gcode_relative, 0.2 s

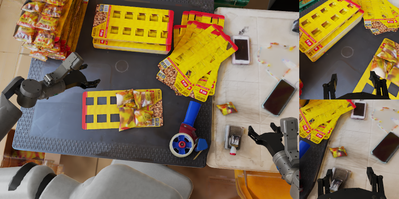R 443 -275 178, 63 42 -65, 56 -83 0, 72. L 364 361 168, 70 -32 -64, -41 -91 1, 71. Camera 127 7 1142, 24 11 -96, 43 -90 0

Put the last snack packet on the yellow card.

T1 G91 G1 X0.0 Y0.0 Z0.0 A0.0 B0.0 C0.0 S72.4
T2 G91 G1 X1.4 Y5.2 Z2.4 A0.1 B-0.5 C-1.4 S72.4
